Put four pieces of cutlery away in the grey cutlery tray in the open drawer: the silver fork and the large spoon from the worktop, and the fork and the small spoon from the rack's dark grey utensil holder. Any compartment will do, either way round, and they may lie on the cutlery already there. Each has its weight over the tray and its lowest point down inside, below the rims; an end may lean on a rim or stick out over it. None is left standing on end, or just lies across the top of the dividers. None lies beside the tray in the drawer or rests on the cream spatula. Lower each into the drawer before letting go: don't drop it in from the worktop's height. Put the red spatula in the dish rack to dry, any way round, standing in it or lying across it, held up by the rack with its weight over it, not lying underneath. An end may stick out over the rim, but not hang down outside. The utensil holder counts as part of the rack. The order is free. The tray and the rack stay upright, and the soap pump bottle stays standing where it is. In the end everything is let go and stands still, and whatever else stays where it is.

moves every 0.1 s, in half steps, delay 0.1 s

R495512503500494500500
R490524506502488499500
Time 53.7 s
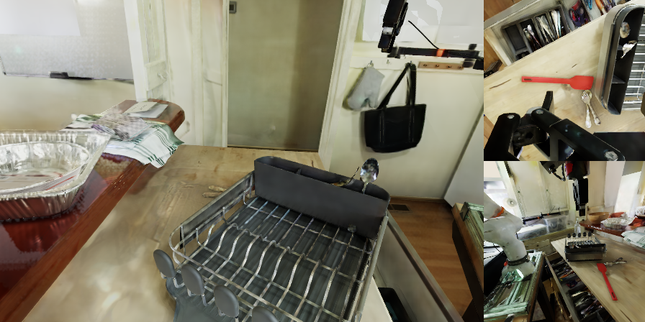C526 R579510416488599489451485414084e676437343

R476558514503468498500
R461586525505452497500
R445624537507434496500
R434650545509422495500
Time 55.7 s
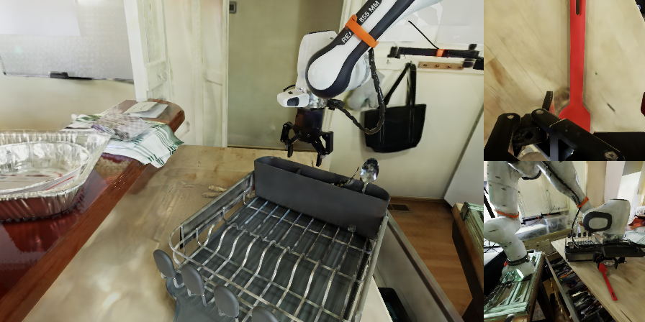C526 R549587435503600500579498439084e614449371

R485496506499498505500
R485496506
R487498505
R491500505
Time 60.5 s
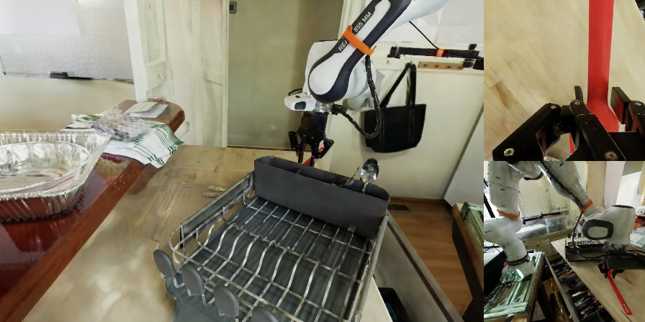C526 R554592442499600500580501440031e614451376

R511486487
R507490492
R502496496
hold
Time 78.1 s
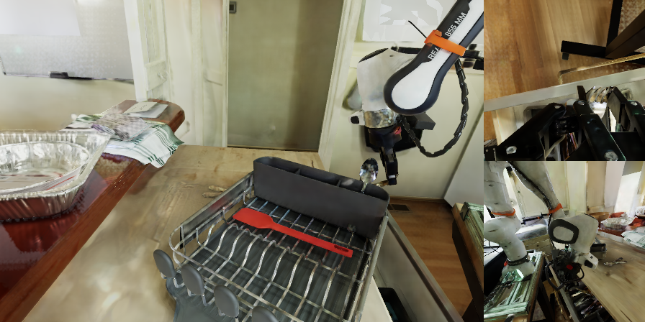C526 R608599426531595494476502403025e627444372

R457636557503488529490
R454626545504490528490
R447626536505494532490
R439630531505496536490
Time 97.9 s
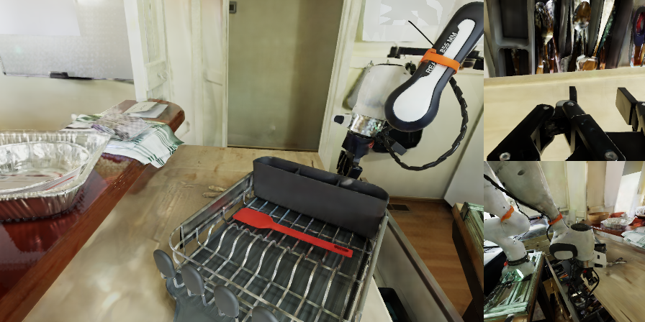C526 R570599425484598492490490401041e644450394

R333444516480494493500
R321458514478496494500
R312474510478498494504
R311486508477500492500
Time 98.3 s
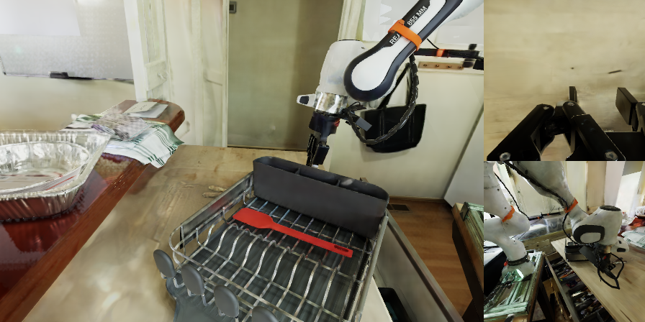C526 R545589428485598486495485401042e638453397

R316500505479500491500
R320510501483502491500
R343520496486502492500
R364526493491504492500
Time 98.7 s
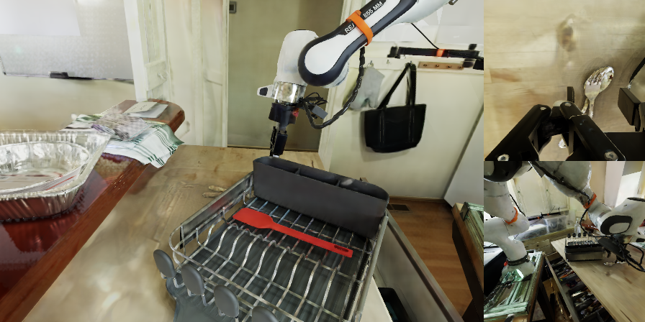C526 R517586428486597478497478403045e625465404

R405526495494504490500
R434524499497504490500
R467520503498504489500
R487514505501504490500
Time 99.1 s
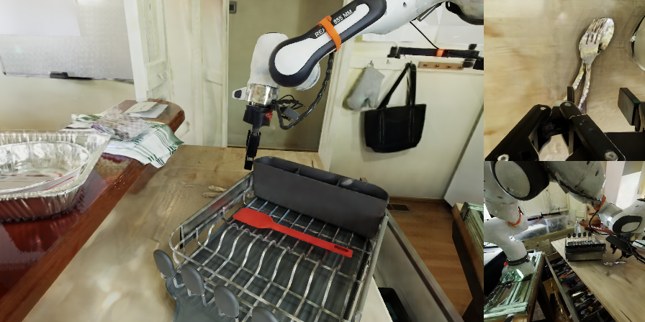C526 R506588427486596476497475403045e617472405

R499512505501504490500
R502510503501502490500
R504510500501502490500
R503510498503502489500
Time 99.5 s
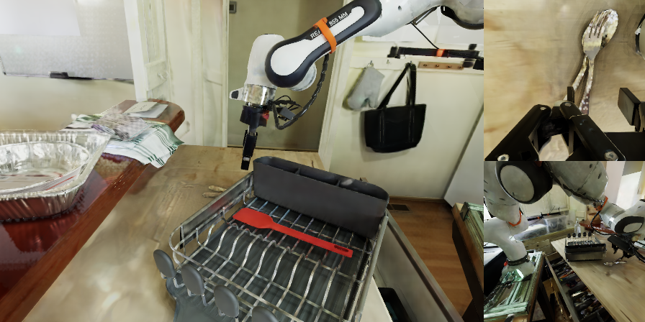C526 R506588428487596475496475403045e615474406

R501508497502502492500
R498506497501502495500
hold
hold
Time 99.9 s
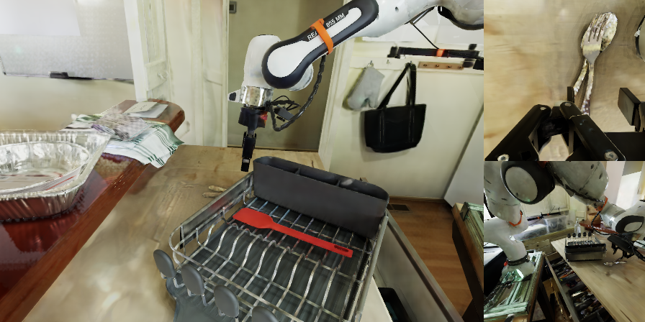C526 R505589427490597476495476403045e614474405

R504500502
R504500502
hold
hold
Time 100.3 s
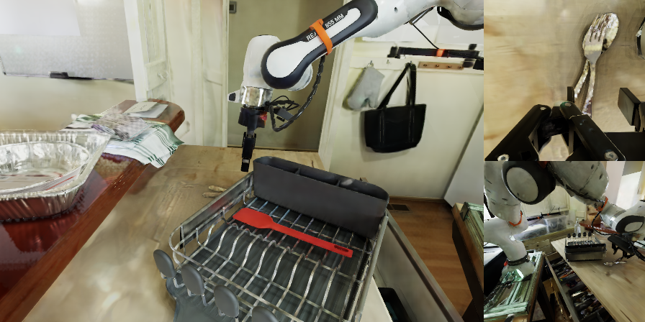C526 R506590428490597477494476403045e613475405

hold
R497512495
R494526490
R489548485
R482566481500498500500
R478574483
R473576486
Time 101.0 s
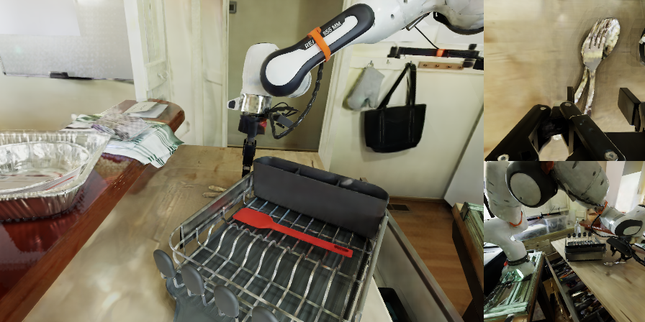C526 R506597425492597475495475403045e612478406

R474562492
R477548500503500505500
R480532505503500505500
R483522507503502505500
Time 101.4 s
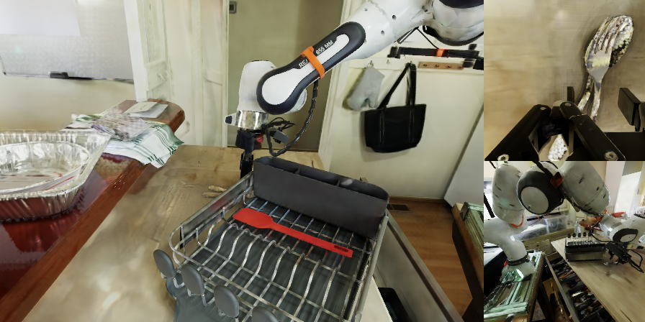C526 R505605423493596475496474403045e609483407

R483518507503502505500
R485518506503500505500
R484520505503500505493
R486520504503500505493
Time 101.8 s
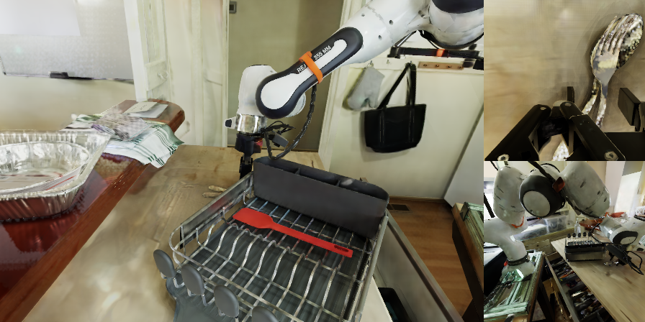C526 R505607423492596475495474404044e608484407

R486522504503500505488
R485522502503500505493
R487526501503500505462
R486530496503500505468
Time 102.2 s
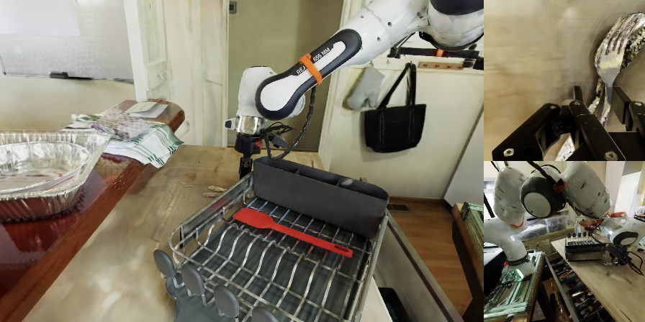C526 R504608424492597475495475403030e608485407

R486530496503500505470
R487528494503500505480
R490528494502500503488
R491526496502500503488
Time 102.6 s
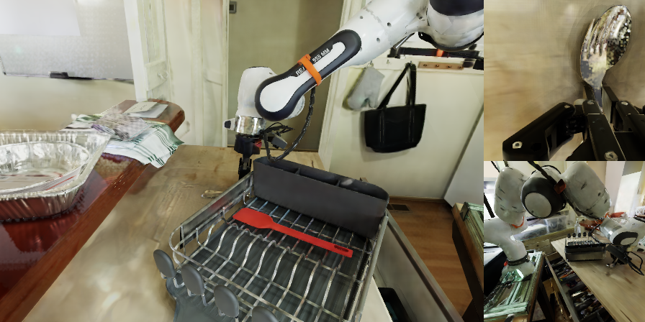C526 R504608424492597476495475403011e607485407

R493512500502500503488
R496496505
R502462515
R509426527
R514404531
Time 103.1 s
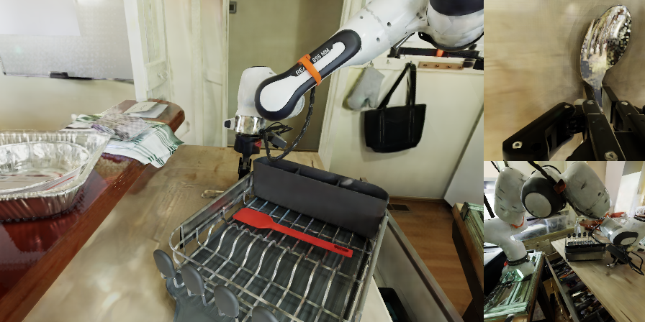C526 R503607426491597477495476403011e608484407

R520388530
R519402517
R516422504497496502490
R515450494495496503490
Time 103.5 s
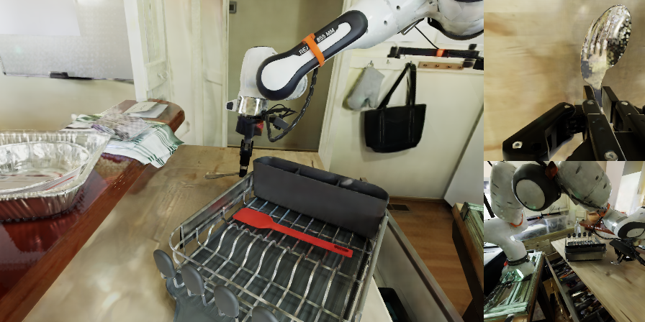C526 R505594432491597479494478403011e611479406

R513472486495496503490
R512482484495496503490
R511486482495496503490
R511486482495496503490
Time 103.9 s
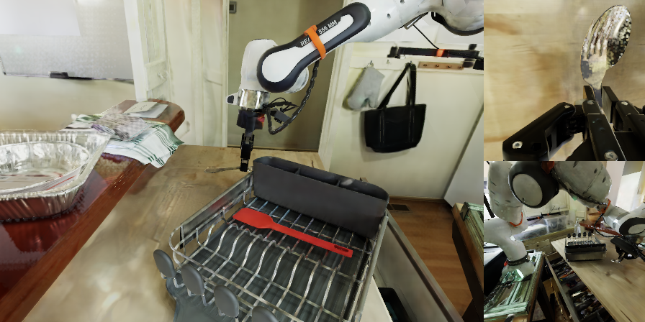C526 R505592432491597478494478403011e612477405

R509484483495496503490
R511484487
R509486492
R507490496
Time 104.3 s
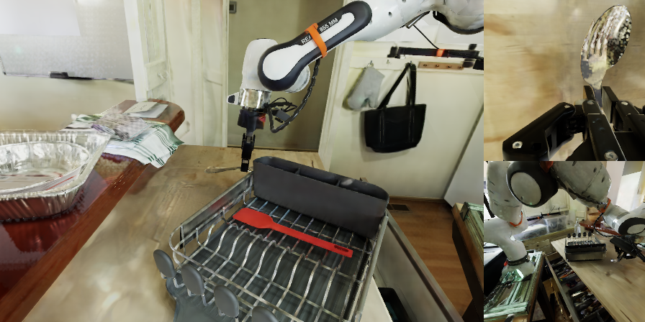C526 R506591430490597476495475403011e612476405

R503496498
hold
hold
R497504502
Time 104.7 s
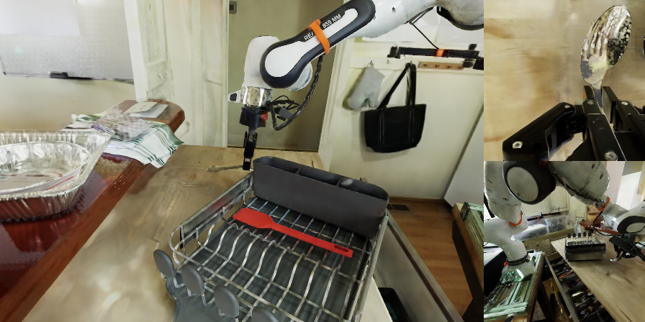C526 R507590430491597476496475403011e613474405

R495502503
R495502503
R495502503
R495502503
R495502503
R495502503
R495502503
R495502503
R495502503
R495502503
R497502502
R497502502
R514502501
R532502503501502497490
R582500501503504494490
R628496497505504488490
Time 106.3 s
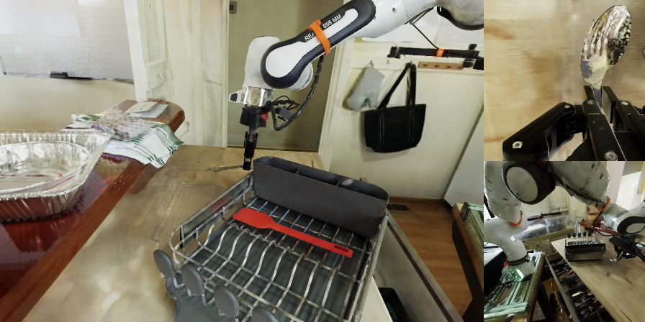C526 R508591431490597476495475403011e615473405

R675488495509506483490
R704480493510506481490
R720476488513504479490
R728474486512504477490
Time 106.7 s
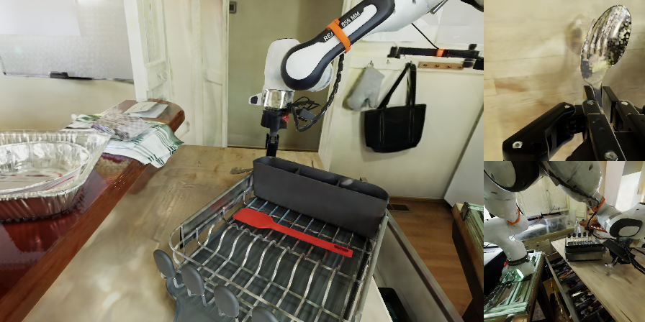C526 R530591432496597477489477403011e623464402

R728478483514504476490
R727480484514504476490
R724482483515504478490
R719484484513504479490
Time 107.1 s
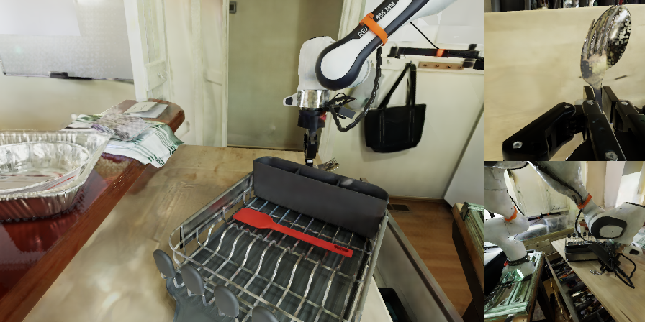C526 R564590432508598482484483403011e634451391

R718490485512504477490
R714496487512504477490
R694508487512504477490
R674518489512502477490
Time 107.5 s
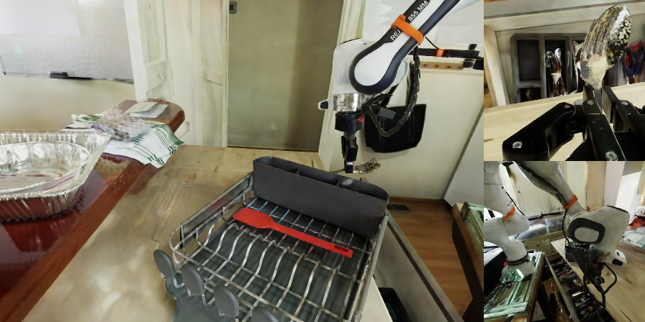C526 R589591432516597484478487403011e638445384

R634530492513500479490
R601540495511500480490
R560558500511502482490
R529576502509502483490
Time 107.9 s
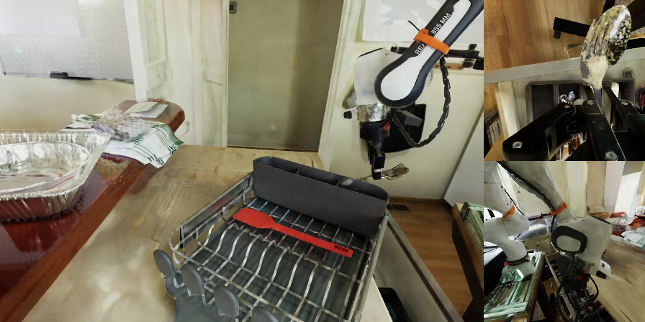C526 R607596432526596488477494403011e640444383

R490592503508502491490
R462602506507502496490
R427602514508502507490
R406600522509502516490
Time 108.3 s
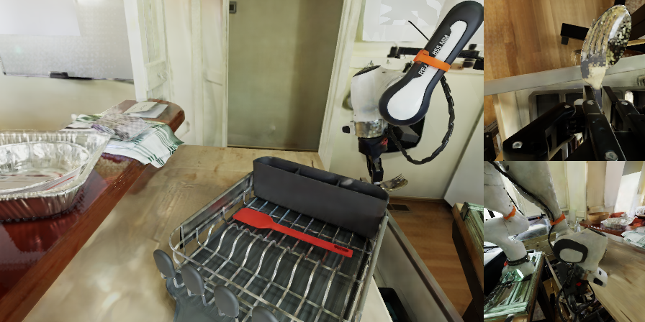C526 R602610433525596492476498403011e636451393

R401588525511502523490
R406578522510500529490
R428562519511500531490
R448548514510500533490
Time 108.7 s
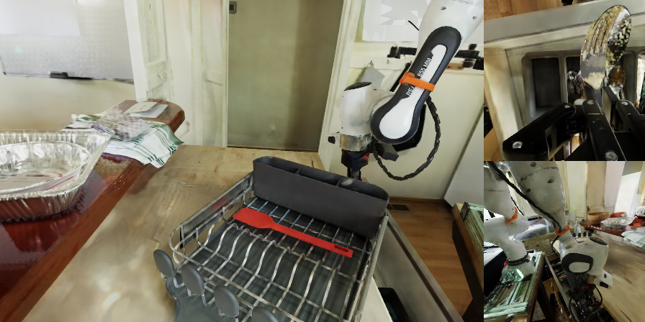C526 R589619436512599496476499403011e633458401

R468538509512500537490
R480532502512500541490
R493532492510500538490
R499534482507500533490
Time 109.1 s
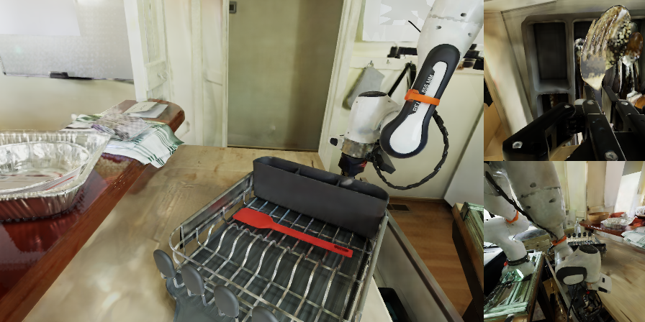C526 R585625440488599504476501403011e632464407

R497540479505500525490
R493544476502500520490
R491554477499498510490
R491564480
